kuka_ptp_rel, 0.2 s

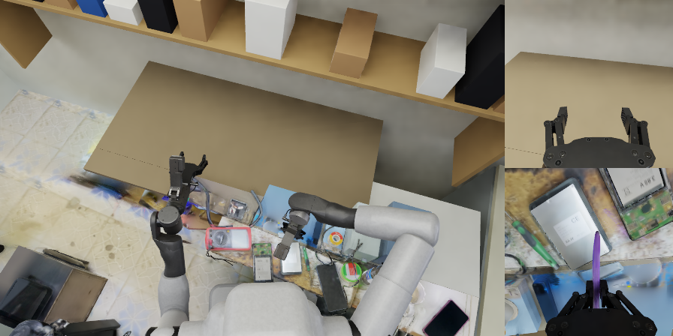R joints 100 36 -122 -107 6 3 62, 329 -127 60, -7 4 -100, 46 89 0, 9. L joints -11 8 -2 -117 -8 51 -10, 571 217 262, 96 -17 -24, -17 -99 0, 72. Camera 50 26 1245, 43 -1 -90, -3 -100 0

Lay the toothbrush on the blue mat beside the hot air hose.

R: PTP_REL {A1 -0.28, A2 -4.45, A3 -0.16, A4 7.09, A5 1.74, A6 -5.16, A7 -0.24}
R: GRIP(0.0)
